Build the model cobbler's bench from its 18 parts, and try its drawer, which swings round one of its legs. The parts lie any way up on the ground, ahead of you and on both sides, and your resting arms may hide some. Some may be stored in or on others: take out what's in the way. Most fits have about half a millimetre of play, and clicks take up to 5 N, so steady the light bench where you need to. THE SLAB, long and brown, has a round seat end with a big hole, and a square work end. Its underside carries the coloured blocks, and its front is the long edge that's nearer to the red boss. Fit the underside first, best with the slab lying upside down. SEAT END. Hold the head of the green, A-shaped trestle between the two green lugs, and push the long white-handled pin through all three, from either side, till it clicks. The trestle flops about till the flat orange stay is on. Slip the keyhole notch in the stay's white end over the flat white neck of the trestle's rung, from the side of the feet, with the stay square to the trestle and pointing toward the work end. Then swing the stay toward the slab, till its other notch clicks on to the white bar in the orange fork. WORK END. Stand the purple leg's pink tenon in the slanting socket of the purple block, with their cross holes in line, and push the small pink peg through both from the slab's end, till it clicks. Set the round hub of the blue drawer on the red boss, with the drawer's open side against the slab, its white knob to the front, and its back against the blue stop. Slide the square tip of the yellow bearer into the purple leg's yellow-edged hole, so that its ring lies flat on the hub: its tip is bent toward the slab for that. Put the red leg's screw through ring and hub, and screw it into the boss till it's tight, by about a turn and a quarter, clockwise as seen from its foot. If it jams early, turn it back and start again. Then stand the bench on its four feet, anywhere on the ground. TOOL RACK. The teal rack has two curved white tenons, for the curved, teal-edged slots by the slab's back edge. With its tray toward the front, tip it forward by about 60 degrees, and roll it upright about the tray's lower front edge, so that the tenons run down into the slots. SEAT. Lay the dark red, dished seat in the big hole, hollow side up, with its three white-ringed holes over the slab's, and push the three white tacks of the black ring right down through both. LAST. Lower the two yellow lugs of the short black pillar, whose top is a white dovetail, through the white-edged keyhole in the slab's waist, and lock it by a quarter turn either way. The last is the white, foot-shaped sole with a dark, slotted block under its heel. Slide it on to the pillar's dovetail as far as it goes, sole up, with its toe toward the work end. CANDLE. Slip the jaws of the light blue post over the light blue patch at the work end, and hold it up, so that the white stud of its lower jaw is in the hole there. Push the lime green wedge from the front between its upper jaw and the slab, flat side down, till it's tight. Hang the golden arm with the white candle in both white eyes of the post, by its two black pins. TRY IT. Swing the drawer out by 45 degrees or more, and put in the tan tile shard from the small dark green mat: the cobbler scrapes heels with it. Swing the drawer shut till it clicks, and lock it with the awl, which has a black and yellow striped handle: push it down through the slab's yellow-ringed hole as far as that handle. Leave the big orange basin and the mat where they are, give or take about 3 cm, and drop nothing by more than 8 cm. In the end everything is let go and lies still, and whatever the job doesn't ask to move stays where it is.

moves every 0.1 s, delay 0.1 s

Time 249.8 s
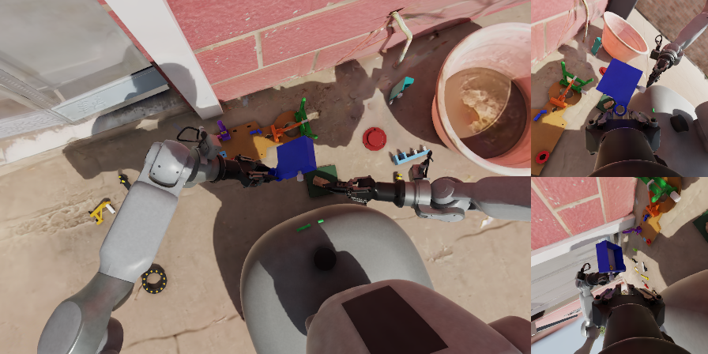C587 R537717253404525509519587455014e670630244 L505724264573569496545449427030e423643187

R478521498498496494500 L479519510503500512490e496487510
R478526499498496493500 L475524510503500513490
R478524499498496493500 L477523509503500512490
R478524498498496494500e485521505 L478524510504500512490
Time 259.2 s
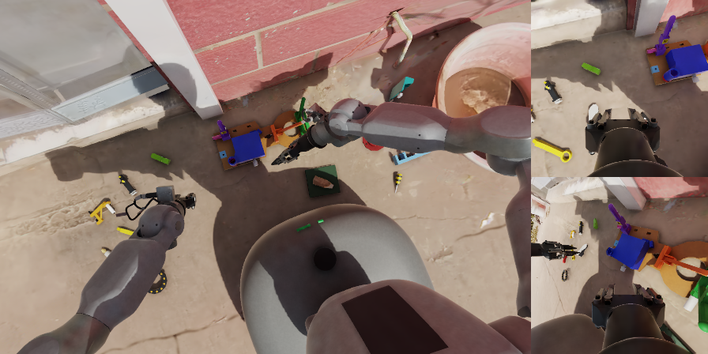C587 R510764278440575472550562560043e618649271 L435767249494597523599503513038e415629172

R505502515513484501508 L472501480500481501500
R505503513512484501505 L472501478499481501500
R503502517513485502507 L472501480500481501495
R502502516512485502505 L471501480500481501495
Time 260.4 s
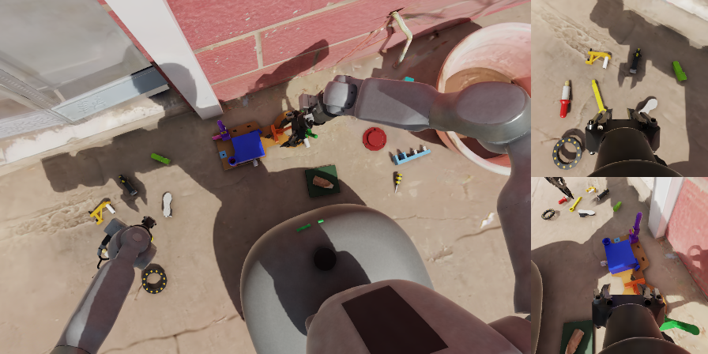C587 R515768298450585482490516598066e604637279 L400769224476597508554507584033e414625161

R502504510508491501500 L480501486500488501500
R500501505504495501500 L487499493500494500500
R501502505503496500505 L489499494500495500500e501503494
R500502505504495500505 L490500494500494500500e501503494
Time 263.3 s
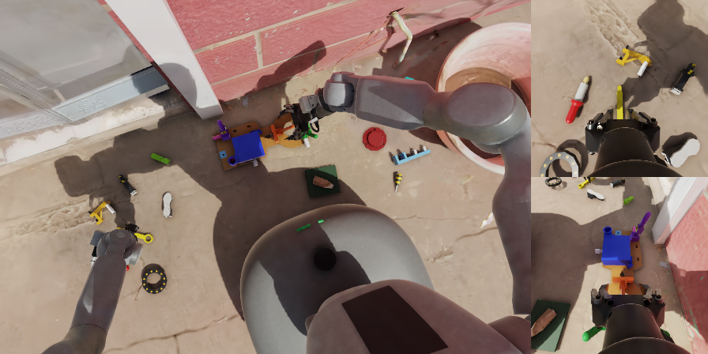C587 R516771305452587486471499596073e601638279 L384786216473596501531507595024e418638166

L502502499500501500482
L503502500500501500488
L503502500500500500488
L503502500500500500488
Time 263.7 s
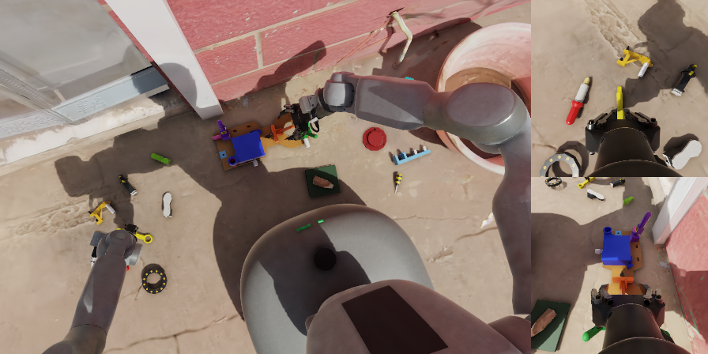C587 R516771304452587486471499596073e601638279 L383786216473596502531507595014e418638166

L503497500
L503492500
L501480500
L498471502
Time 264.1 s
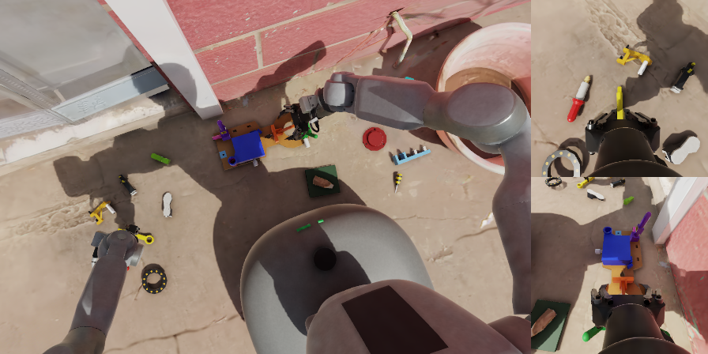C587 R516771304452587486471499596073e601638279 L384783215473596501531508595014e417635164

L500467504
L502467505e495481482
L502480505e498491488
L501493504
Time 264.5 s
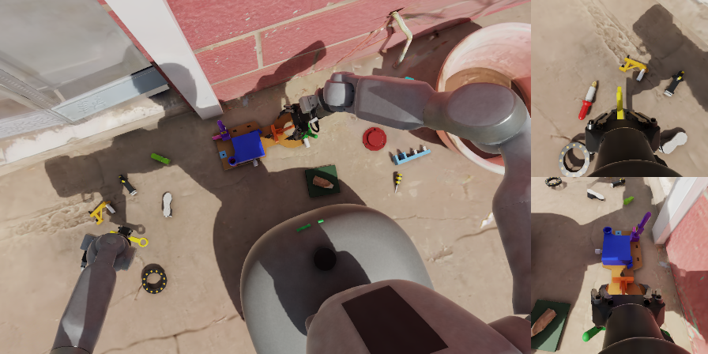C587 R516771304452587486471499596073e601638279 L384772215473596502530507595014e415629159

hold
hold
hold
hold
hold
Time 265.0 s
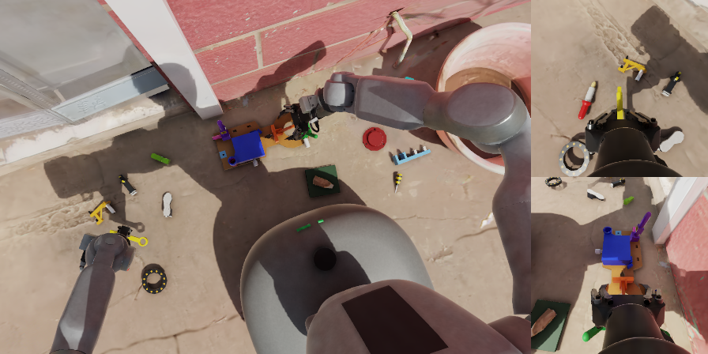C587 R516771304452587486471499596073e601638279 L384772216473596502531507595014e415628158

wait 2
R498503499 L512499509500504499490
R496506499 L524498519500508499490
R496508499 L532498526500510498490
R498506500 L524499518500507498490
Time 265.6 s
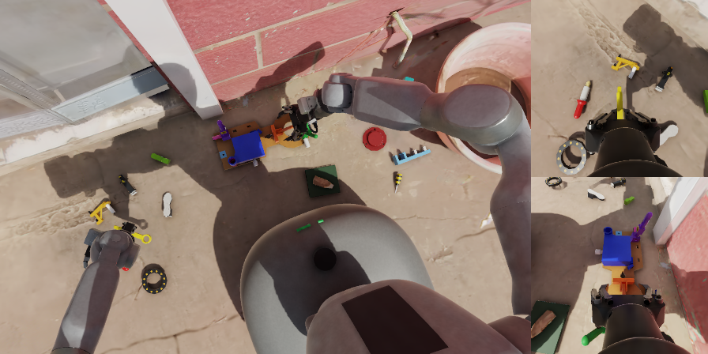C587 R514772304452587486471499596073e600639279 L391771221474596504539507592014e415629159

R498506501 L522499516500506499490
R497506501 L525498518500507500490
R496507500 L533498525500509498490
R497505500e500509496 L523498517500507498490
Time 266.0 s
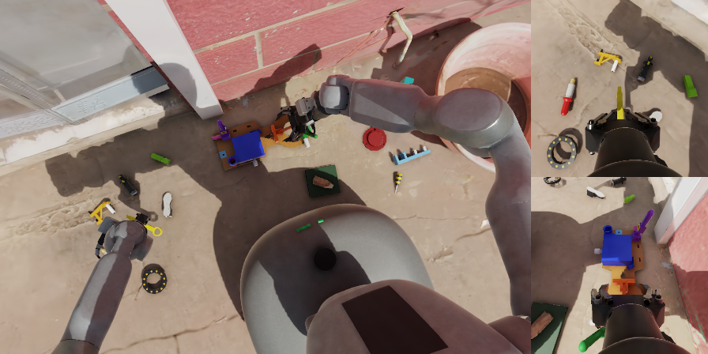C587 R514774304452587486471499596073e598641278 L399770227475597505547507588014e415631161

R499504501e502508496 L521498517501506499490
R499502502 L525498519500508500490
R501502504 L533498525500510499490e504513507
R501502502 L523499517500507498490e504510503
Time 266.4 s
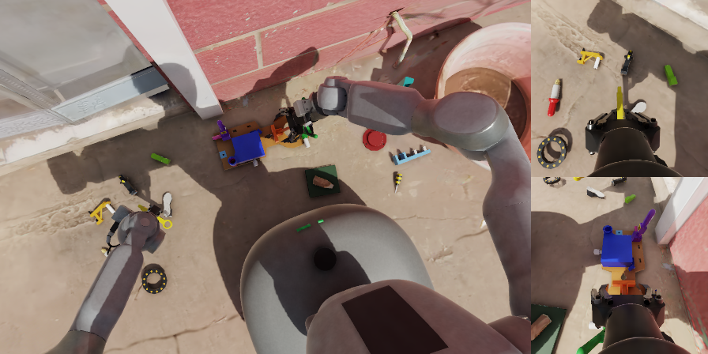C587 R512775303452587486471499596073e598644277 L409769235477597508556507582014e416633164

R500504500 L522499516500505498490
R499505500 L524498519500507499490
R498505500 L532497526501509499490
R498503501 L521497517501507499490
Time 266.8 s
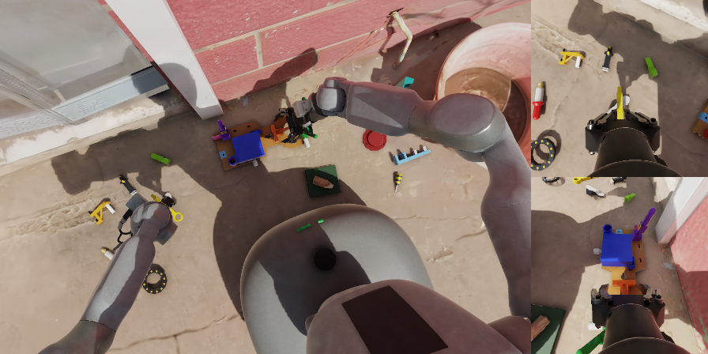C587 R512777303452587486471499596073e597645276 L419769242479597510564506576014e417637167

R499503501 L522498516500507499490
R499504501e501508496 L525498519500508499490
R499504500e501509495 L533498525500509498490
R498502501 L521498516500506499490
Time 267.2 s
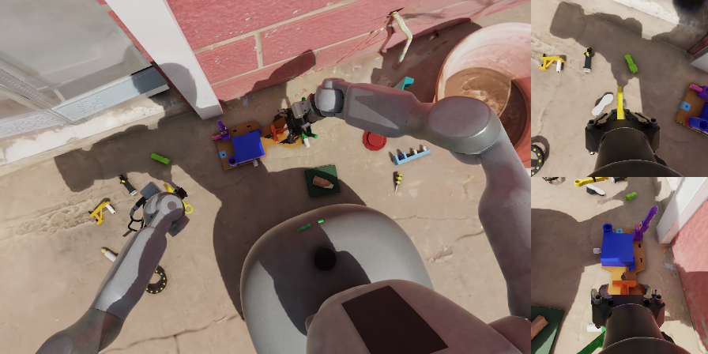C587 R511778302452587486470499596073e596646275 L430768251482598512573505568014e419640172

R500502503 L520498516500506500490e506510508
R500504502 L524498518500508500490e507513510
R499504500 L533498525500509498490
R499503500 L521498516500506499490
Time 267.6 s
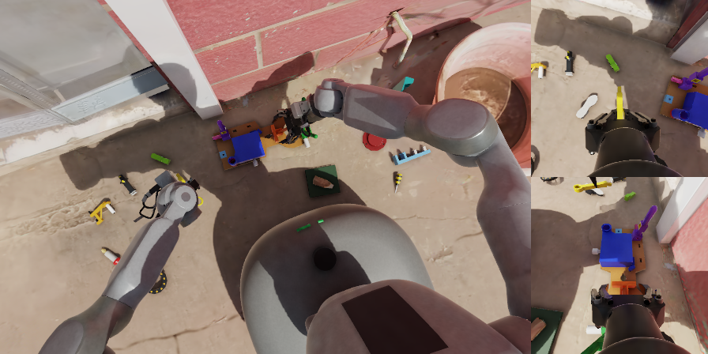C587 R511779303452587486471499596073e596648274 L438767257484598514579504561014e421643176

R500502501 L519497518501506499490
R500503501 L523498518500508499490
R500503501 L531497524500509499490
R500502501 L519499516500506500490
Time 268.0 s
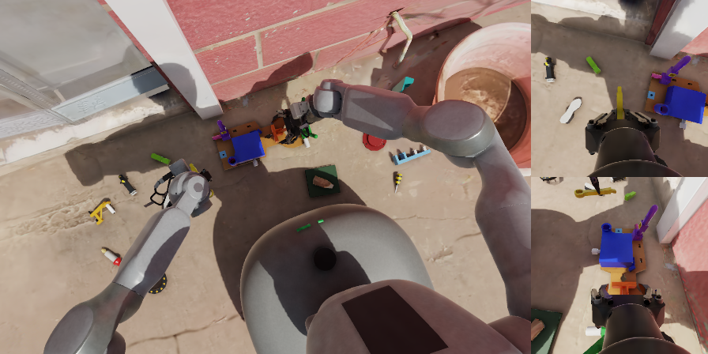C587 R510780303452587486471499596073e595648274 L448766264487598516585503552014e424646182

R500502501 L518499516500506499490
R500502501e502506496 L522499518499508499490
R500502500e503507496 L530497524500509499490
L519498516500506500490
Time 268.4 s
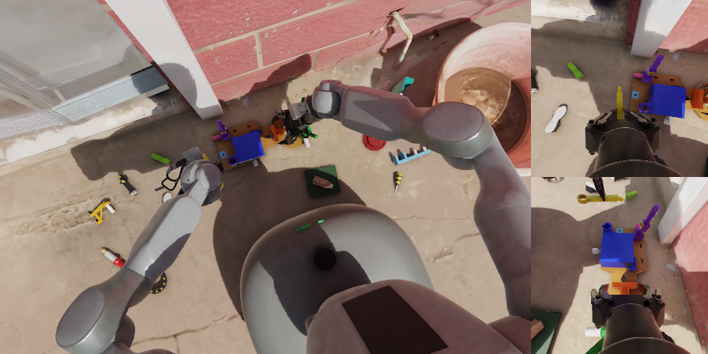C587 R510780302452587486470499595073e595649273 L458765272490598516590502543014e427649189

R502501504 L518499515500506500490
R503503503 L520500518500507500490
R502503502 L525499520500507499490
L518500515500506499490e506494521
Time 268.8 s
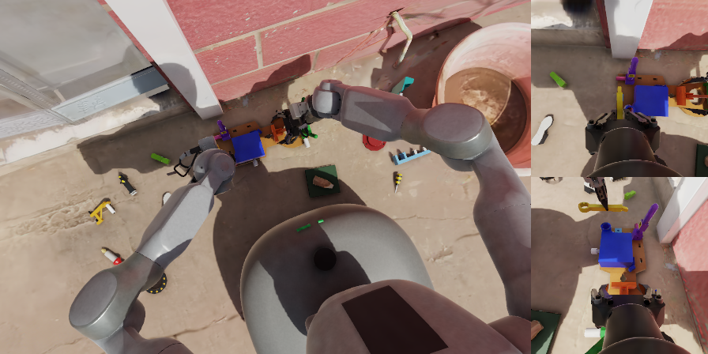C587 R510781303452587486471499596073e595650273 L467765278493598517594501534014e431651195

L509507509500504500490e504493518
R499501500 L503511505
L502513502
R499501500 L502510503500501500490
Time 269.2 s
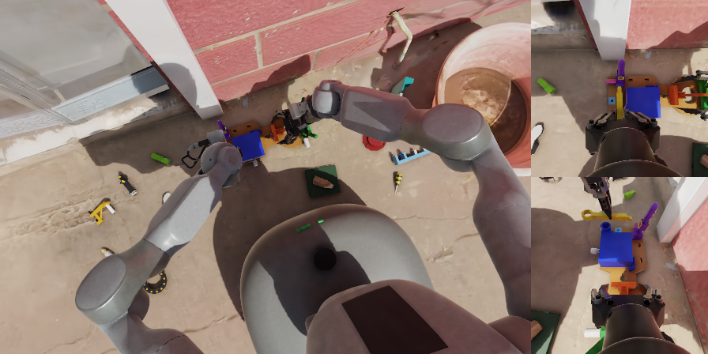C587 R510781303452587486471499596073e595651273 L472767282494598518596501529014e433650202

L502508501e502495509
R500501500 L499506502e501492511
R500501499 L497504506
R499502499e501506496 L496504507
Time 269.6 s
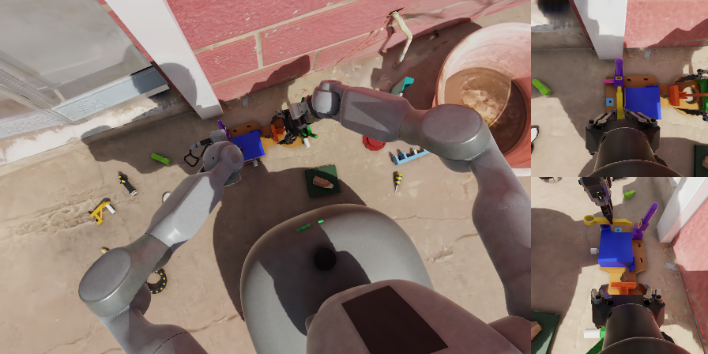C587 R510781303452587486471499596073e595651272 L472770284494598518596501528014e435649205

Re501506496 L497504506
L498502505
R501500503500501500460 L499500502e500493508
R502500502500501500460 Le499492506
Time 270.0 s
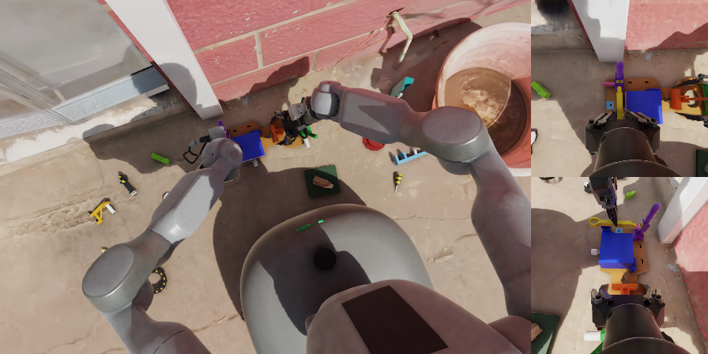C587 R509781302452587486471499596069e595652271 L471771285494598518596501529014e435649206

R502501501500500500460
R501501501500500500460
R501500501500500500460
R501500501500500500460
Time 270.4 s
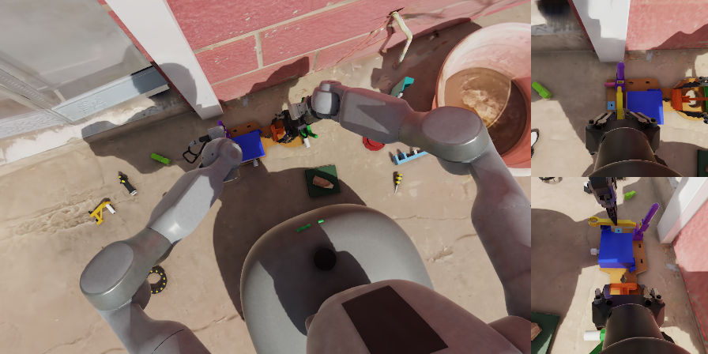C587 R509781302452586486471499596060e595652271 L471771285494598518596501528014e435648207

hold
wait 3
L501499501503500502490
L501499501507500505490
L501501498504500504490
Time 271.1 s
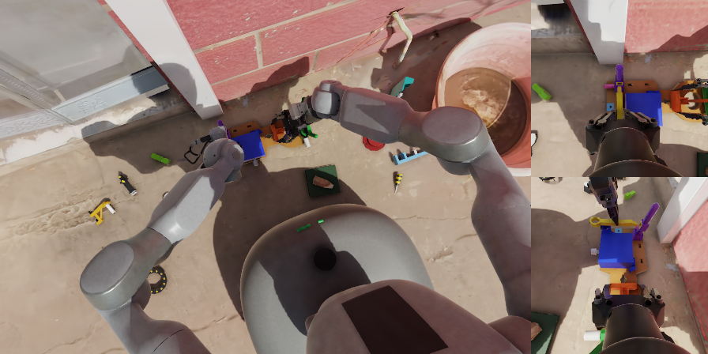C587 R509781303452586486471499596060e595652271 L471770287492597522596502529014e435648207

L501503496
L498500501
L498500501
L498500501
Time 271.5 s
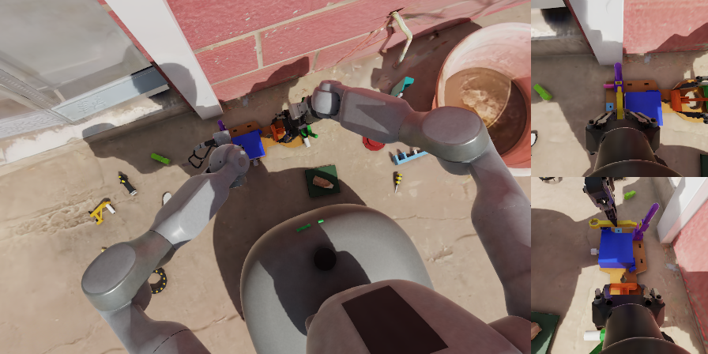C587 R509781303452586486471499596060e595652271 L472771286490597523596503529014e435648207

L498500500
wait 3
L498500502
L497500503
L498500504
L500500505
L501501503
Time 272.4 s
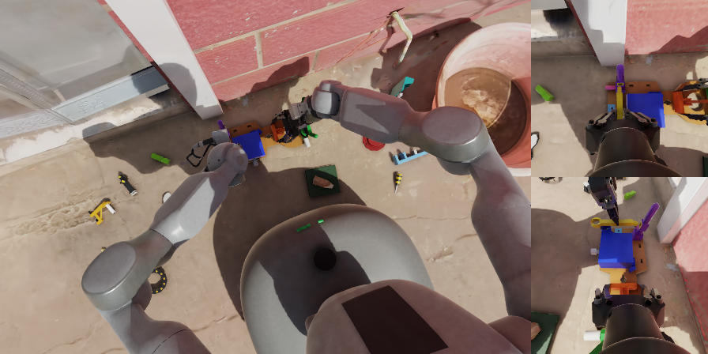C587 R509781303452586486471499596060e595652271 L471771287489597523596504529014e435648207

L500500502
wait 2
L502499502
L502499502
L502500502
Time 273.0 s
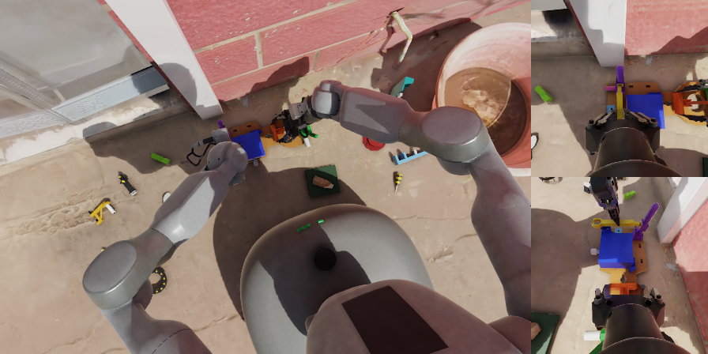C587 R509781303452586486471499596060e595652271 L471771287489597523596504529014e436648207

hold
hold
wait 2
L500500502
L499500503
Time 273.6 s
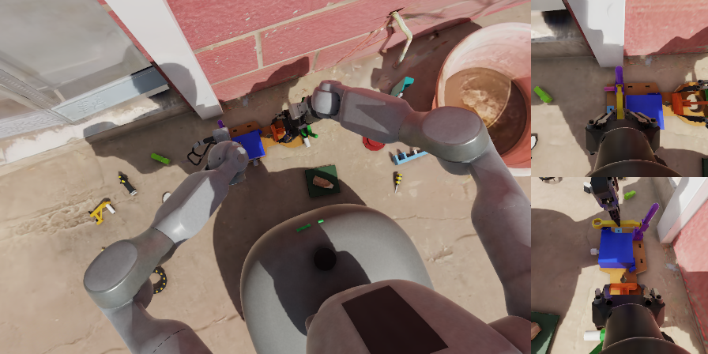C587 R509781303452586486471499596060e595652271 L471771288489597523596504529014e436648208

L499500504
L499501504
L499501504
L499500503
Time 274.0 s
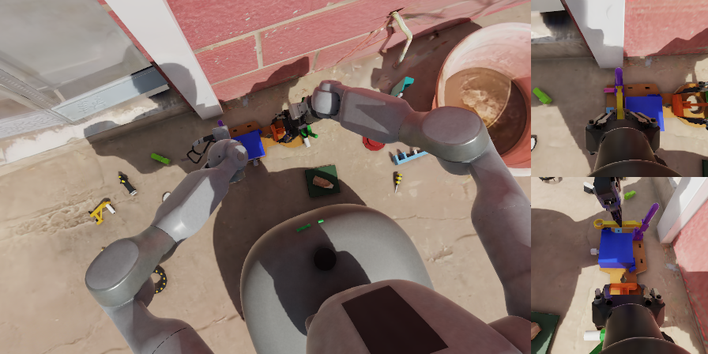C587 R509781303452586486471499596060e595652271 L471771289490597523596504529014e437648209

L498501505e501495507
L497501507e502494509
L496501507
R499500498 L496501506
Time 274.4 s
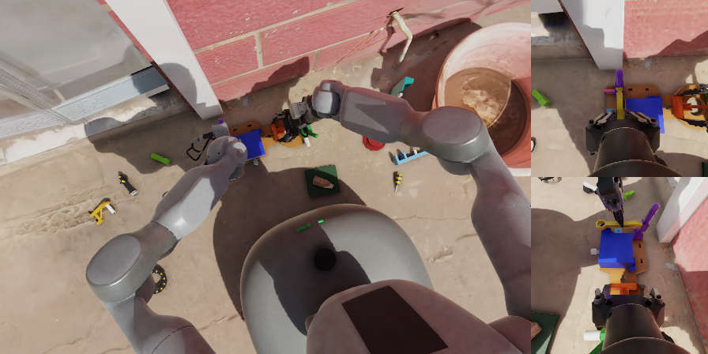C587 R510781303452586486472499596060e595652271 L471772291490597523596503529014e437647211

L497501506
L498501504
L498500502
hold
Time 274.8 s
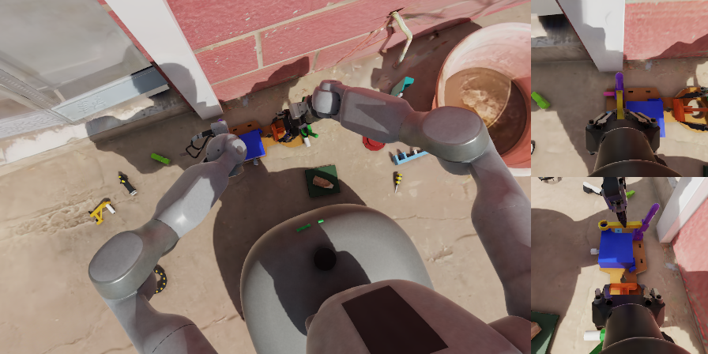C587 R510781303452586486472499596060e595652271 L470772292490597523596503529013e438647212

hold
L499500500500500500516
L499500500500500500516
L499500500500500500513
hold
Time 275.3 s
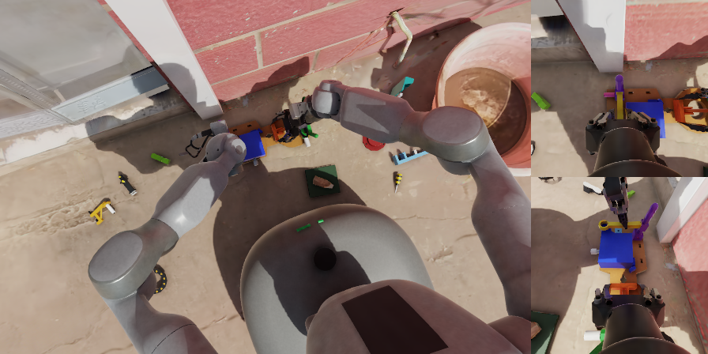C587 R510781303452586486471499596060e595652271 L470772293490597523596503529027e438647212

hold
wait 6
L502488497
L503476494
L499469486502499501500
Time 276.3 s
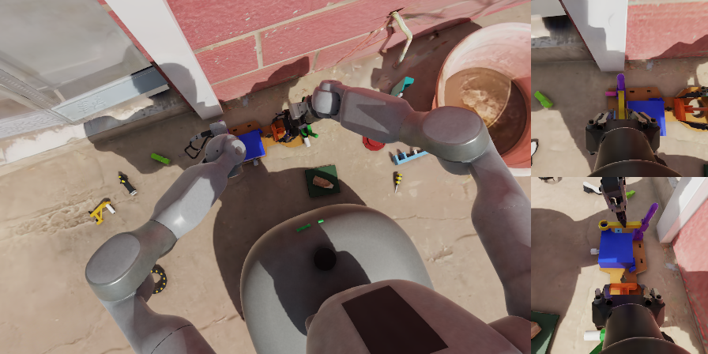C587 R510781303452586486471499596060e595652271 L469770291489597522596504529027e436646210

L495469478503498502500
L489485471503497502500
L488496472503497502500
L483504468502496503500
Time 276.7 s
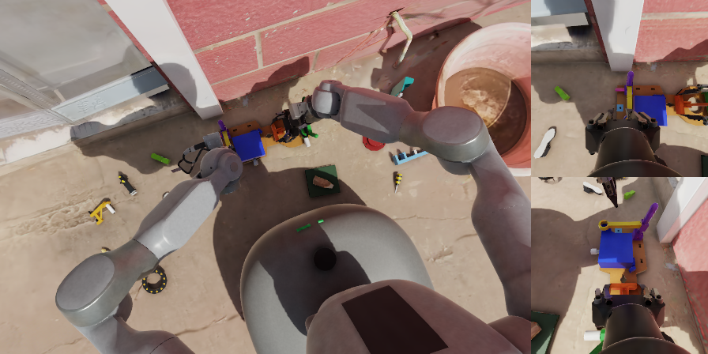C587 R510781303452586486471499596060e595652271 L463761281484595527594507534027e428641201

L490503478502498502500
L490503479502498502500
L486503475503496503500
L480505467502496504500
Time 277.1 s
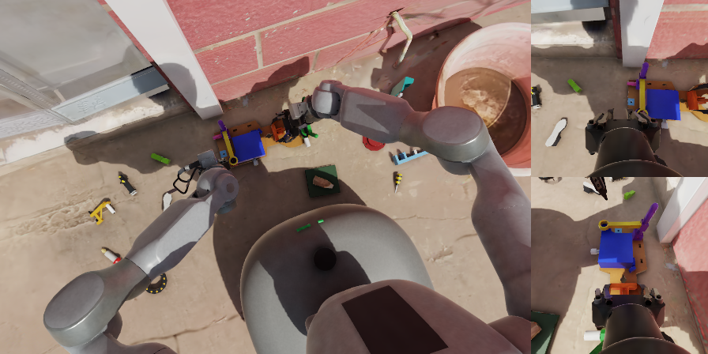C587 R510781303452586486471499596060e595652271 L456762272478593530592509539027e424641193

L490504478501498502500e495503480
L489503480502497502500e496503480
L485502477503496503500
L479503469503496504500
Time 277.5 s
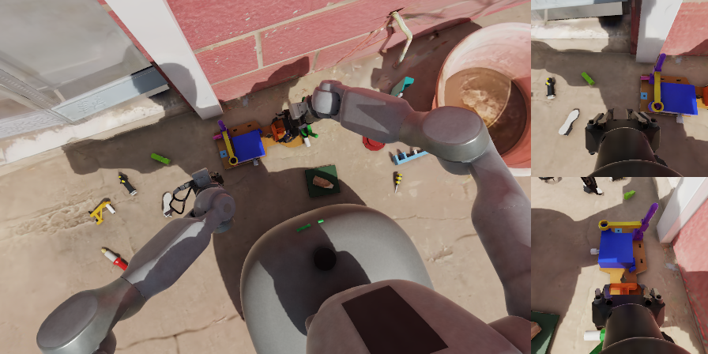C587 R510781303452586486471499596060e595652271 L451763264474591531590511543027e422641186

L489503478502498502500
L489504478501498502505
L485502477503496503505
L480505467503495504500
